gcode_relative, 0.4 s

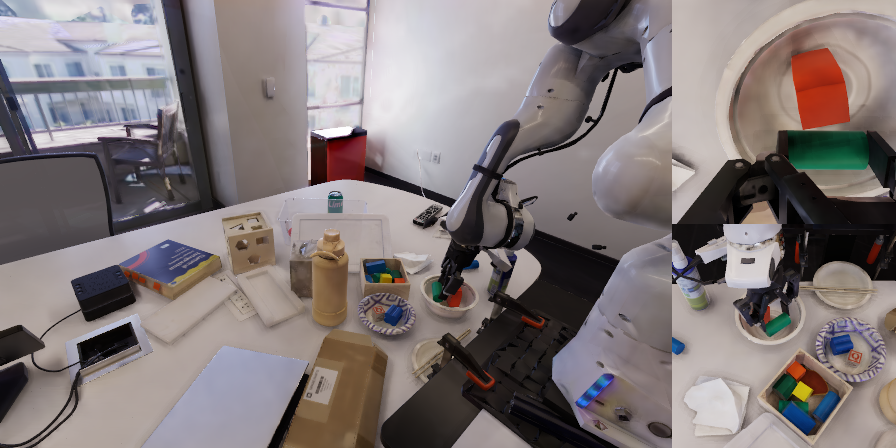R 372 -177 57, 17 12 -98, -61 79 0, 58. Camera 38 530 647, 65 -59 -48, -66 -75 2

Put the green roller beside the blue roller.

G91 G1 X36.0 Y-50.0 Z46.2 A-1.1 B6.1 C-14.4 S17.9
